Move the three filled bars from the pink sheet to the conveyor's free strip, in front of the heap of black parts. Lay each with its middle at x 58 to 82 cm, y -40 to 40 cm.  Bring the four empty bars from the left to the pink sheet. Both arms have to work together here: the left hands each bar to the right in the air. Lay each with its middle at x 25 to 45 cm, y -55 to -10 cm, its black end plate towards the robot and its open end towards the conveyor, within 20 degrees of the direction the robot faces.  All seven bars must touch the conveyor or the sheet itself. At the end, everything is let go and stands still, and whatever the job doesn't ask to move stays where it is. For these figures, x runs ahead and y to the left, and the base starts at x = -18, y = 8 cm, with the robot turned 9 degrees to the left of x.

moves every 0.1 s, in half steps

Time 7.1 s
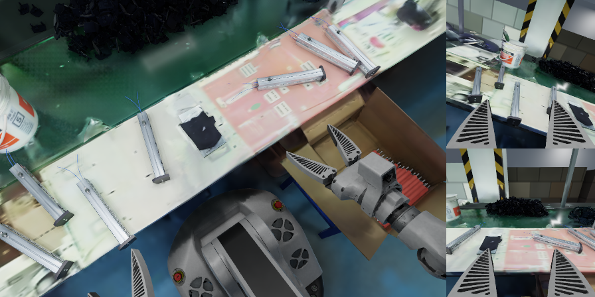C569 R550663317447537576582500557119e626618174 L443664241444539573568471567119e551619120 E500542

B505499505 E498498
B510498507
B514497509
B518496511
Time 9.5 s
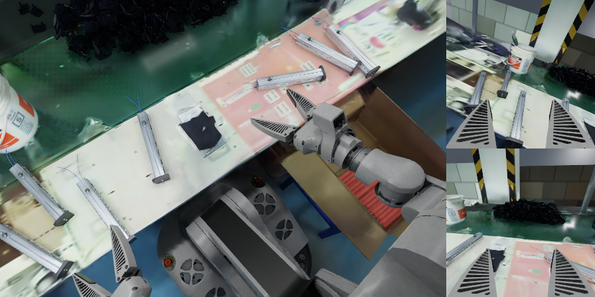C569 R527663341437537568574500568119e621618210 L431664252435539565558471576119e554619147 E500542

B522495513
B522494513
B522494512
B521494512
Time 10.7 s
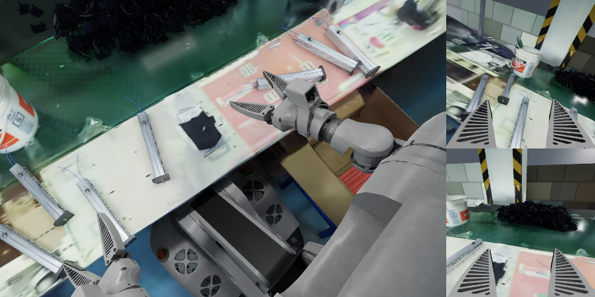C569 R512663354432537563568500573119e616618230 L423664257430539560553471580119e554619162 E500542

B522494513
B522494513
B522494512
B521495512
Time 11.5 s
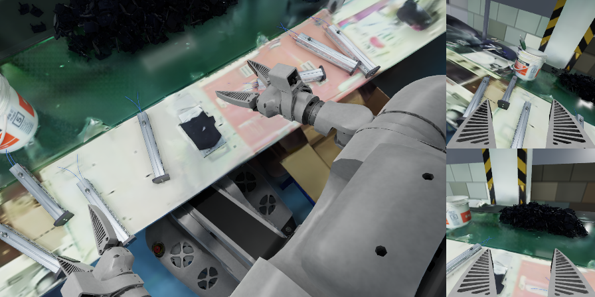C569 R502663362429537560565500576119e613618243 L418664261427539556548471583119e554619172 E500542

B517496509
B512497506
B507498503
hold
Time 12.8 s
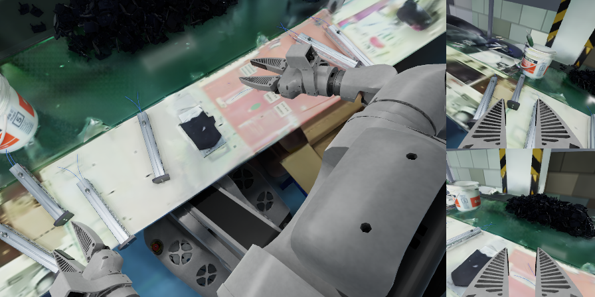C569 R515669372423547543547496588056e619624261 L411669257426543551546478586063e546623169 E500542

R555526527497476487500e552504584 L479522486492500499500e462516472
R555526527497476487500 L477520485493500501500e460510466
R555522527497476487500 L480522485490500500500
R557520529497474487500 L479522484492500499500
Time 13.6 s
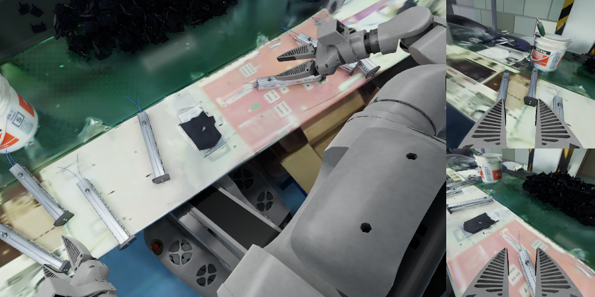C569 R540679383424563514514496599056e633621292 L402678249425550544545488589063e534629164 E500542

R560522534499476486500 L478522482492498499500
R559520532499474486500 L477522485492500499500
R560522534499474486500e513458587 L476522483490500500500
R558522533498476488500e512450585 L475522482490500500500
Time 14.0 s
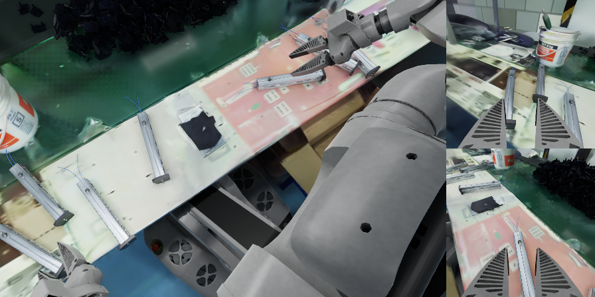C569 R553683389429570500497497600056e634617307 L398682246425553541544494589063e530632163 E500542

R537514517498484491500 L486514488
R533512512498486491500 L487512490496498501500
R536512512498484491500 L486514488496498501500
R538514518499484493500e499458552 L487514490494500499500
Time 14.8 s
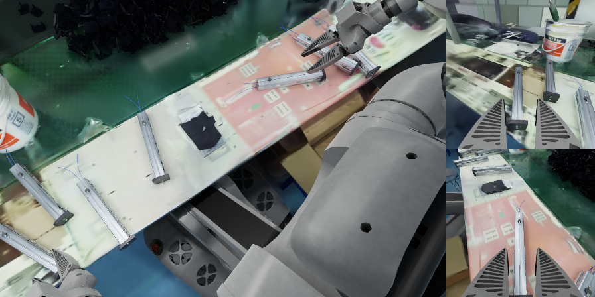C569 R564687395436576488482499598056e634606323 L393687242425555537543498590063e525635163 E500542

R512504506500492497500e498460530 L496504498
R516508500499494496500 L496504495
R514506502497496497500 L495504497497500500500e490498490
R511504504499496498500 L496504498e488498492
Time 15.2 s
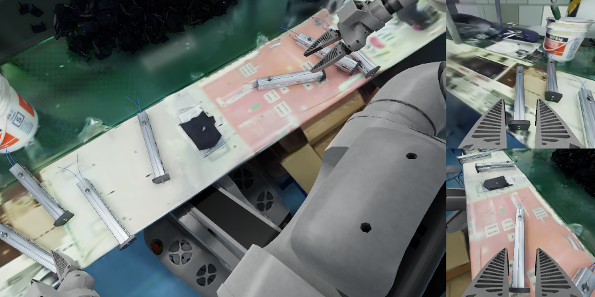C569 R567688396439578486478501598056e633602328 L393687241425555536543500590063e524635162 E500542

R510504502499494498500e495478519 L496504498
R507502502e497474518 L497504497
R509506498
R504502499
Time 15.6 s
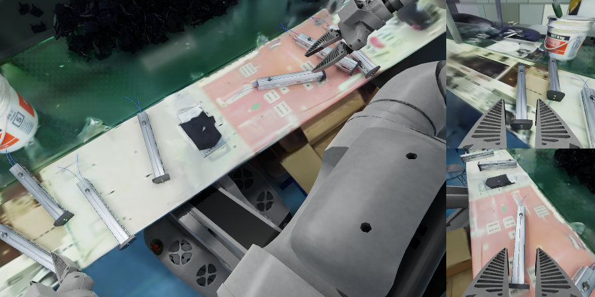C569 R568689396440578484476502597056e633599330 L392688240425556535543500590063e524635162 E500542

L501500504
L501500504
hold
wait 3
R481512495 L485514510
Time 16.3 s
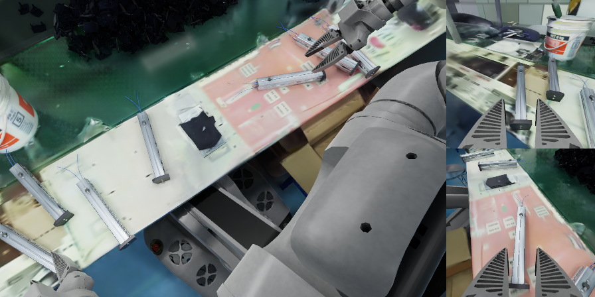C569 R568689397439578484476501597056e633599330 L392689241425556536543500590063e522635162 E500542

R462524487502502499500 L467528519
R450534479499504498500 L454534522
R452540475499504498500 L449536520
R458544480 L453538518
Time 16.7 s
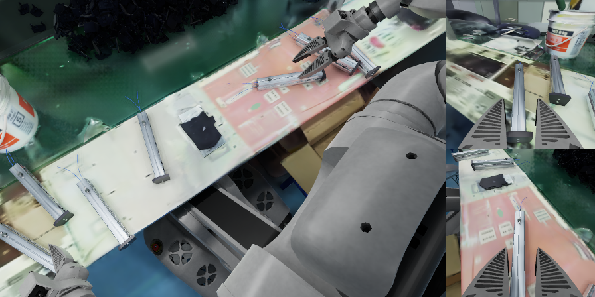C569 R558696394439578486479500598056e633599330 L384696246426556537544499590063e515641165 E500542

R461548483499502498500 L457540517
R468548489 L462540513
R472544494e488526507 L468538511
R484524500500500500460e493522503 L481520505498500501460
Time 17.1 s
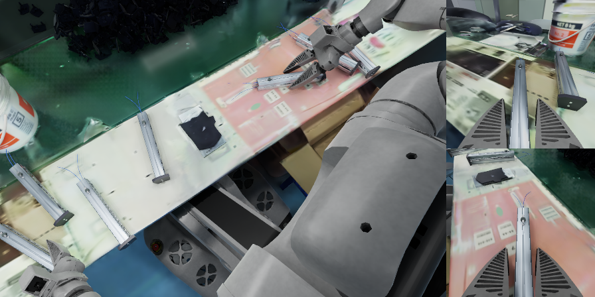C569 R553705390439578486479502598047e632602331 L378704248425556536543500590054e509645168 E500542

R492504509501500502460 L491506502498500501460
R499500506502500499463 L497500500498500501460
R498500501502500499466 L499500498498500501462
R499502498500500500467 L499500498498500501462
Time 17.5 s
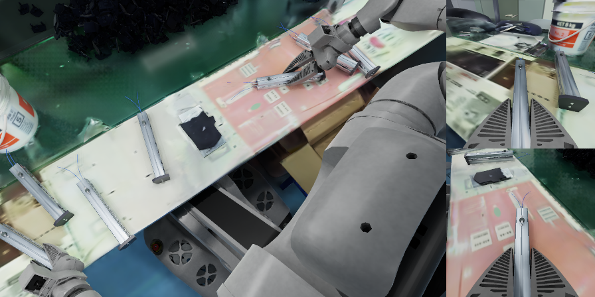C569 R552705391439578487480501598035e631603331 L377704249425556536543500590039e508645168 E500542

R503502500500500500467 L499500498498500501462
R501476502 L500476497
R499452498 L500452497
R502436496 L500430500
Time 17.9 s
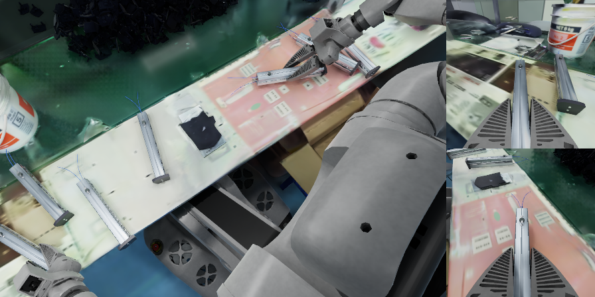C569 R552698393439578487479500598035e632601330 L377699248425556536544501590039e508645168 E500542

R505432491 L500424503
R505460493 L500450503
R504490492 L500482503
R502502496
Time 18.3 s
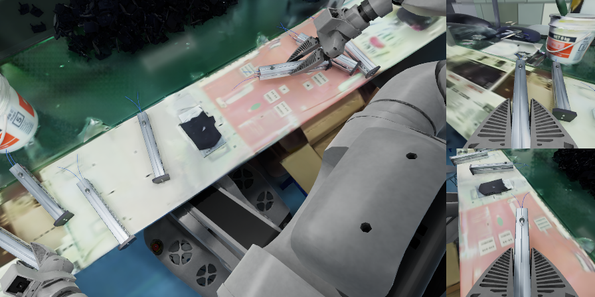C569 R552691392439578487480500598035e634598328 L377691248425556536544501590039e507646168 E500542

R499500496
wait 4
R483484501
R467466504
R445468505
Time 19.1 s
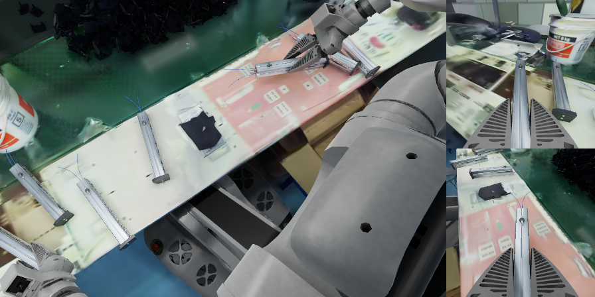C569 R548688392439578487480501598035e633598330 L377691249425556536544501590039e507646168 E500542

R434482504
R427490508e480516529
R426492511e477518532
R422492514
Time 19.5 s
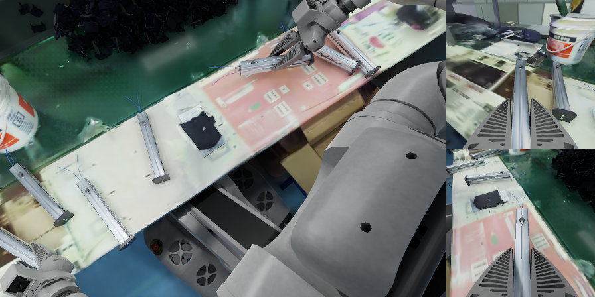C569 R535686393439578486480502598035e630599335 L377691249425556536544501590039e507646168 E500542

R420494513
R422496509
R422498509
R422498509
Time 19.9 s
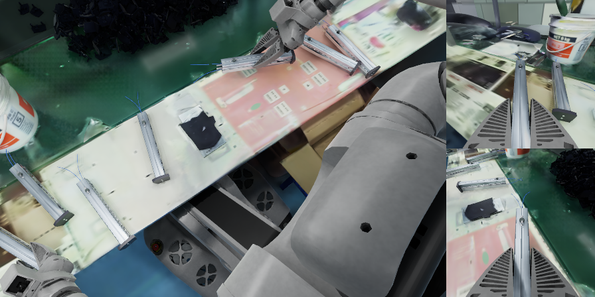C569 R520686394439578486480502598035e623600343 L377691249425556536544501590039e507646168 E500542

R425498512
R426498513 L503482507
R426498513e458508537 L508466517500502503490
R423496513e456508538 L514464533498504507490
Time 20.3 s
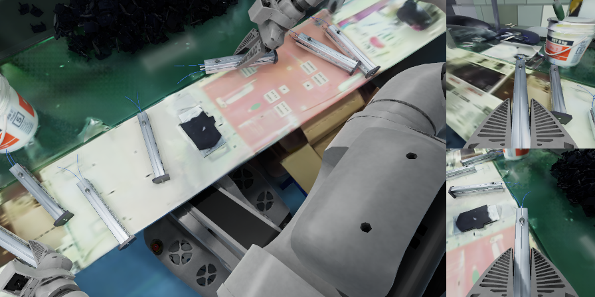C569 R507688395440579485480503598035e616600350 L378687251424555536544502590039e506646169 E500542

R415484519 L522474544496506508490
R417484518 L525478544495508509490
R423496513 L524482542495508509490
R424498515501500502490 L522484546495506509490
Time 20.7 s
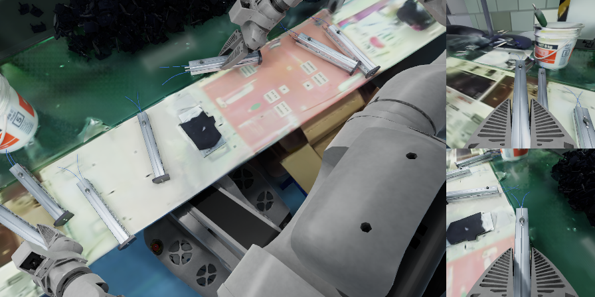C569 R496691395442580484480505598035e607601357 L384683260423552538548507587039e506646169 E500542

R401470531505500506490e446538541 L522486546495506509490
R375450539509500511490e431548545 L522486546494508512490
R365450542509500511490e414570543 L522488546494508512490
R356448541508500509490e400588539 L524490545496508511490
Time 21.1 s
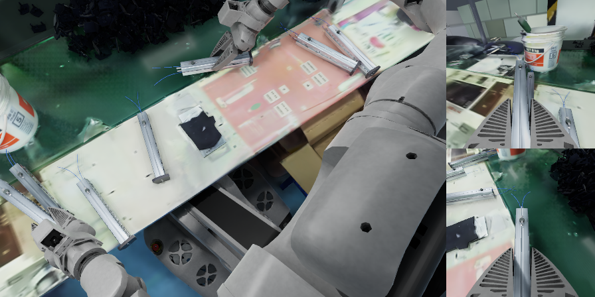C569 R488693397442580485481505598035e601609361 L389681271422547541552513584039e503647169 E500542

R371448532508498509490e409578530 L512494524498504507490
R360444523506496511490e394578528 L513494526495504507490
R360444520506496511490e392566525 L520494538495506509490
R379450522504500512490 L523492548495508509490
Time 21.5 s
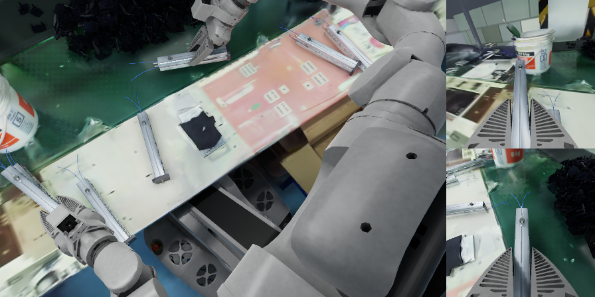C569 R468689399440579485479502598035e585622364 L393680278421545543555518582039e501647169 E500542

R404468521503502507490 L522490546496508511490
R416484516 L522488549494508512490
R417482515 L520490548494508512490
R417486518 L520488548496508511490
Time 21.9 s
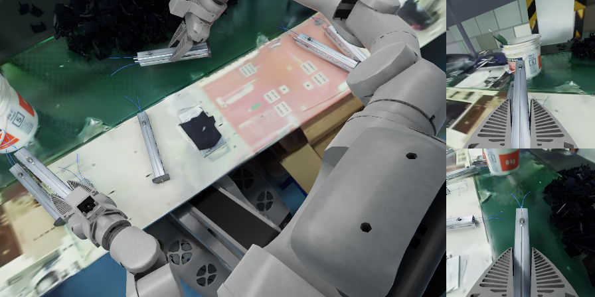C569 R453688401439578486480502598035e570626366 L398678288421541546558524578039e496649172 E500542

R417492515 L522488549496508511490
R419492514 L520486548496508511490
R423498513 L519486546494506512490
R425508512 L519488546494506512490
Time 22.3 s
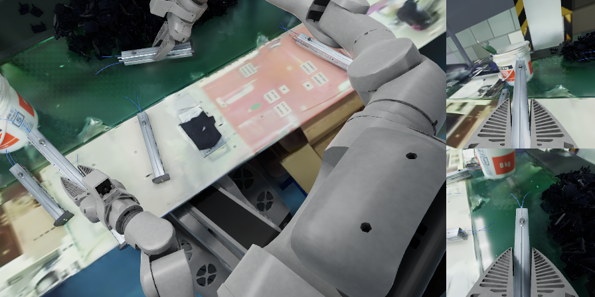C569 R439691403439578487480502598035e556628366 L403676298421536549560530574039e492651176 E500542

R431524510 L520490548496508511490
R439534508 L519488546494508512490
R462548507 L520490548493508511490
R479554506 L520488548493508511490
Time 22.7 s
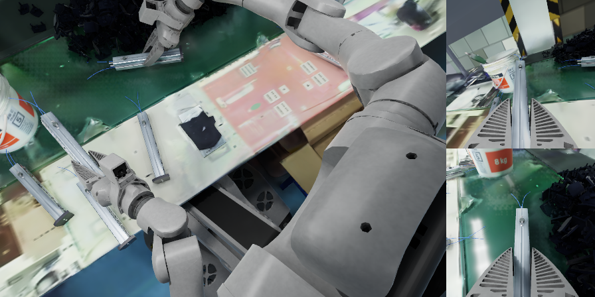C569 R430700404438578486480502598035e546629363 L409674308422533553562537569039e487654181 E500542

R491546505 L520488548496508511490
R497538503 L520488548496508511490
R498518504501498502519 L520488548494508512490
R498506504501498502519 L519488546494508512490
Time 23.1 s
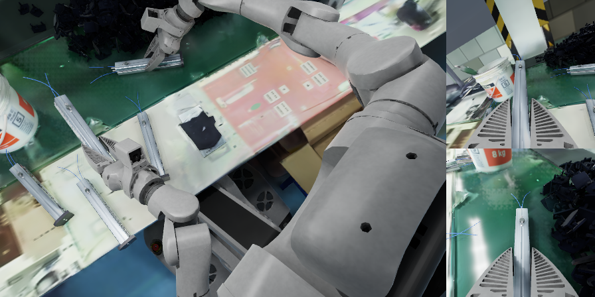C569 R430706404438577486480502598041e544631362 L414672318423529556563543564039e482656188 E500542

R498468504501500502518 L522488549494508512490
R500440503500502500505 L524486552496508514490
R502434506 L519488546496508511490
R511434507494512505500 L519488546496508511490
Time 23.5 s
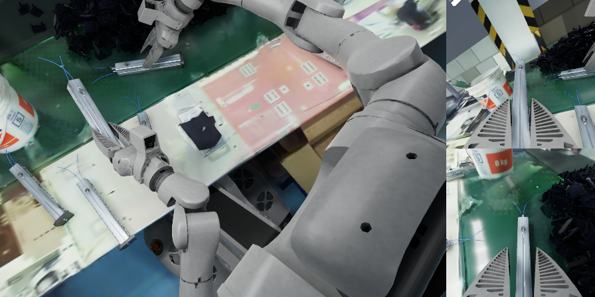C569 R429696404437576486481503598051e546630363 L420671327424525560564550559039e478658195 E500542

R518428506488522510500e538510500 L524486552494508512490e490508542
R528448503488522507500e539516494 L522488549496508511490e493508539
R532468492482522507500 L522490546498508510490
R533470494479526509500 L525490547496508511490
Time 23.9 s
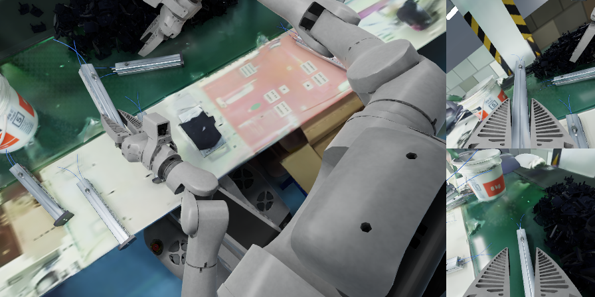C569 R432682404429569489497513599051e553632362 L425669337426522564563556554039e476659202 E500542

R536474497480530511511 L524488550496510511490
R535480490479530509511 L522486549496508511490
R534486485478528508507 L523488551496508511490
R532484485479528509500 L526488551496510511490
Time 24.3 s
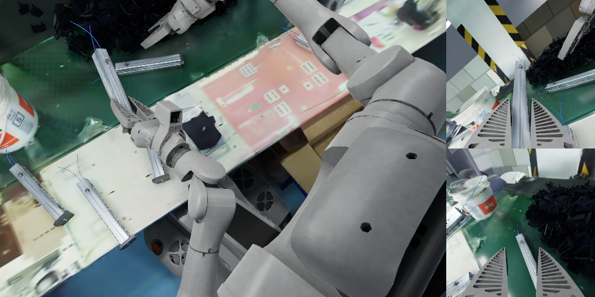C569 R438673404421561496516527595061e559639357 L430667346429518568562562548039e473659210 E500542

R530482486478528510500 L524488550496510511490
R529484482478528510500 L524488550496508511490
R527482483478530510500e495542445 L524488552496508511490
R523480481477528513500e512534454 L524488552496510511490
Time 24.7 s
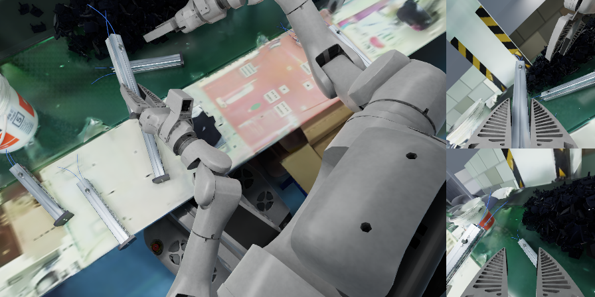C569 R443667402416554504532544584061e558647347 L436665356432516572561567543039e470658218 E500542

R528482490479528512500 L524486550494510512490
R530482496478530510500 L524486550494508512490e499496540
R529478492478530510500 L524486550496508511490e501496540
R529478495479530512500e498530443 L530490550496510508490
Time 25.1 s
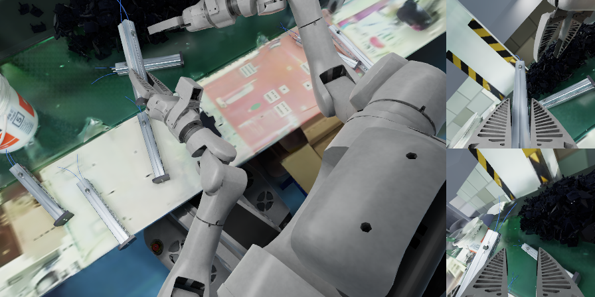C569 R449661401413547514543559568061e559653338 L441663366436514576558573536039e469657226 E500542

R528478493479530512500e506528441 L529488551495510509490
R527474499479532512500 L526486551496510511490
R530474502479532512500 L526486551497510513490
R528474500479530512500e541518449 L523486548496510511490
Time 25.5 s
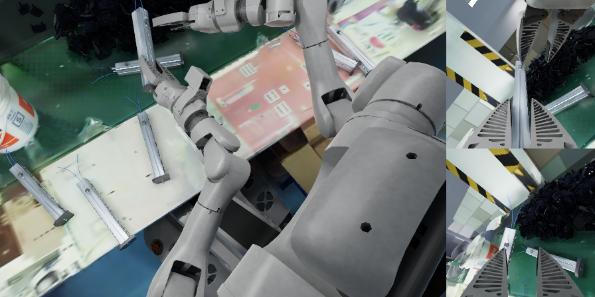C569 R454654400413542526550572549061e560657327 L447662375440512579556577530039e467655234 E500542

R518486501486520508500e554508475 L516488533498506507490
R520494502491516505500 L513488526498504507490e509498518
R520488502489518506500 L516496526498504507490e511498517
R517484499488518507500e530504476 L520500528498506504490
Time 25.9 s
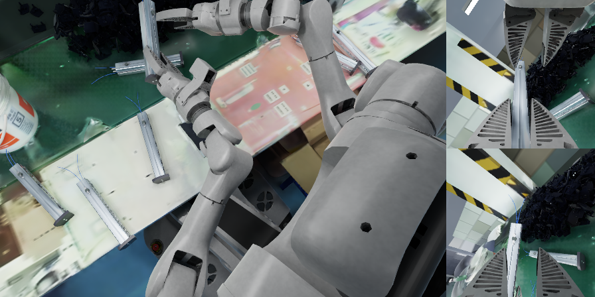C569 R457650400415540533551578537061e566659321 L449660381442511581553580527039e467653239 E500542

R514488502489514506500e540500489 L516498523498506504490
R514496502491510502500 L512494518498504504490
R511496501494510502500 L513496516
R508494501494508502500 L510498512498504504490
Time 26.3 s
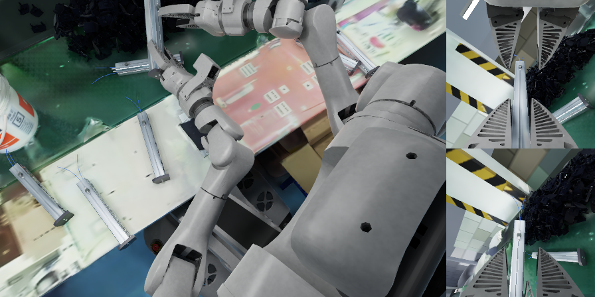C569 R459648400416539537551581529061e571659318 L451659384444510582552581525039e467652241 E500542

R508496501494508502500e540494501 L507500512
R508494504497508503500e551492506 L504500512e511502501
R510498502496508501500 L506500511500502503490e514504502
R508498501496506501500 L512502508
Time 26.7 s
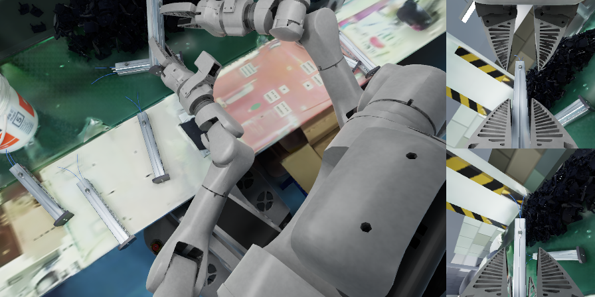C569 R460647400417539539550583524061e577659318 L452658386445509583551582524039e467652242 E500542

R504498502e521496504 L508504504
Re521494507 L505502503
R503502503 L504502502
L504502502
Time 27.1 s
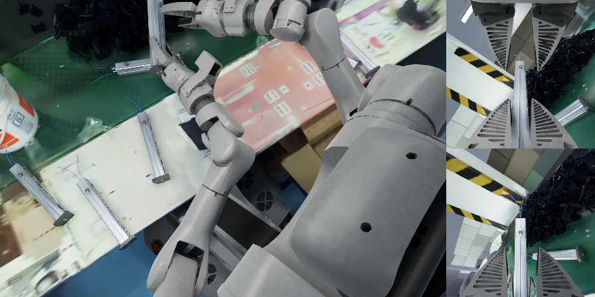C569 R460647400417539540551583523061e579658318 L452658387445509583551582524039e468652243 E500542

hold
hold
hold
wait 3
R482506507500498500500
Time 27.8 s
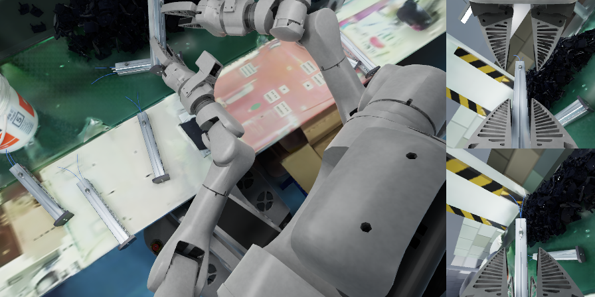C569 R460647400417539540550583522061e579658319 L452659387445509583551583524039e468652243 E500542

R467512514499496498500
R464510522e500488541
R468506521502498499500e509486539
R478506520
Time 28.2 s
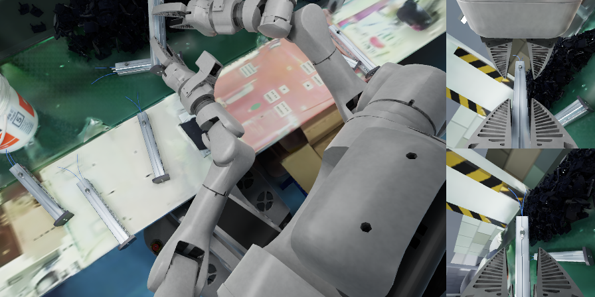C569 R453650402417541537551583523061e578657325 L453659387445509583551583524039e468652243 E500542

R483504517502498499500
R484502513
R486502508e511492517
R488502504e517490517
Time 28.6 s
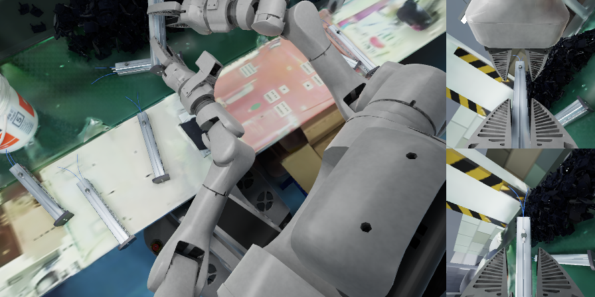C569 R450651404416540537550583524061e578656328 L453659387445509583551583524039e468652243 E500542

R492504509
R491506508
R491504508
R493498508e512492511
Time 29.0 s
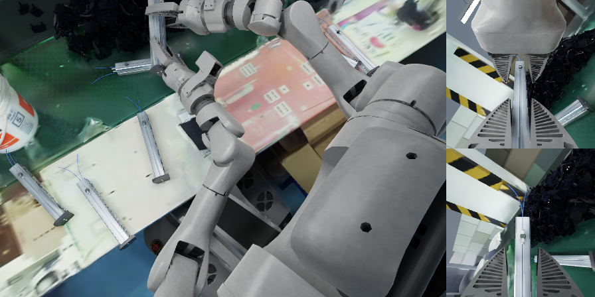C569 R448652405416541537551583524061e578655329 L453659387445509583551583524039e468652243 E500542

R497498505501500502460e513492510
R502500506500500500460
R503504503500500500460
R500498500500500500468
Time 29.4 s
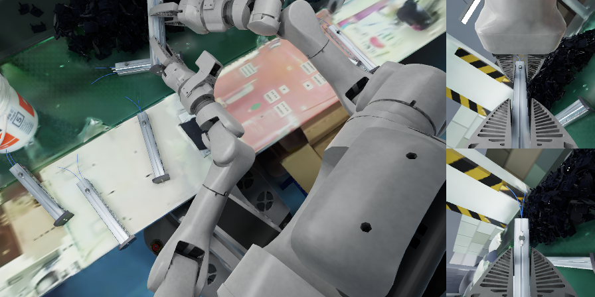C569 R448652406416540537551583524033e580654331 L452658387445509583551583524039e468652243 E500542

R499498498500500500469
R500498500500500500469
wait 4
L500500500498500501527
L500498500498500501527
L500498500500500500525
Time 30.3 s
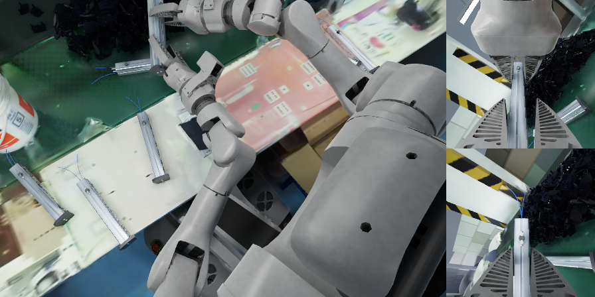C569 R448652405416541537551583524033e580654331 L453659387446510584551583523060e468652243 E500542

L493498498500500500505
L496498498
hold
hold
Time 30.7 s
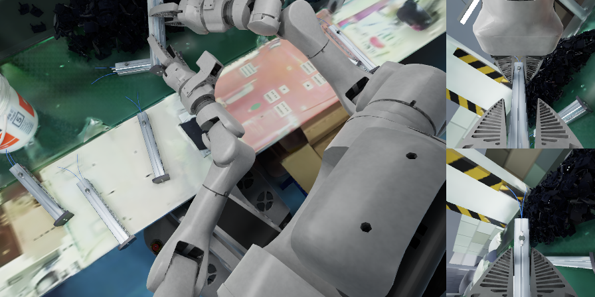C569 R448652405416541537551583524033e580654331 L453659387446510584551583523063e468652243 E500542

L518490488
L540482476
L552478466
L554478462
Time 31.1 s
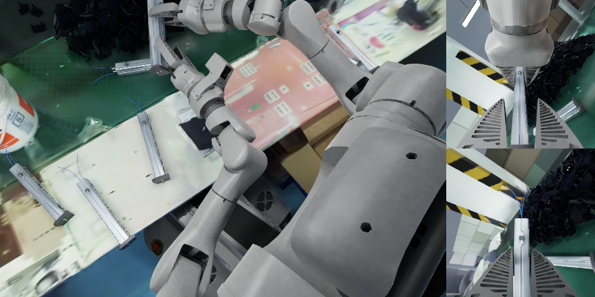C569 R448652405416541537551583524033e580654331 L460655382446510584551583523063e470653242 E500542

R515518493504498492490e532486511 L541482449502498496500e537520473
R530536483505494483490e547480514 L524486437502496493500e537526457
R542552476505492478490 L509502428500496490500
R548556477506492475490 L497506426500496490500
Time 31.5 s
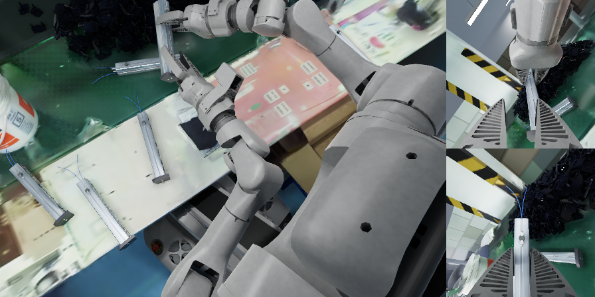C569 R453658403420548535558576528033e587650333 L464651370445511583554580526063e475657234 E500542

R551554474506492475490 L485506427501494489500
R552550476506492475490e556464519 L482508427501494489500e531522424
R555548476506490475490e561454525 L475508428501494489500e539520417
R559548481507490474490 L482518430502496486500
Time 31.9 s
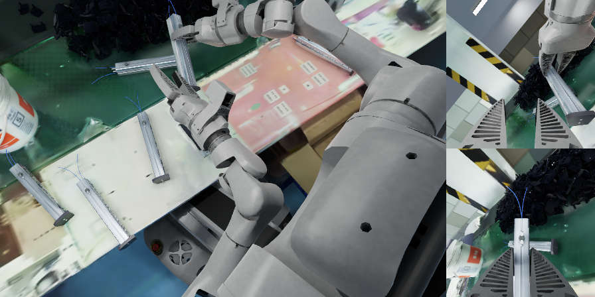C569 R463667398427559533568564535033e596644337 L460652356442514580559575529063e479660221 E500542

R561546480506492472490 L478518431502494486500
R560544475504490473490 L475516433503492487500
R562536478506490475490e553440527 L471516436504492486500e540502419
R565538479504490473490e557428529 L470518437503494485500e545498415
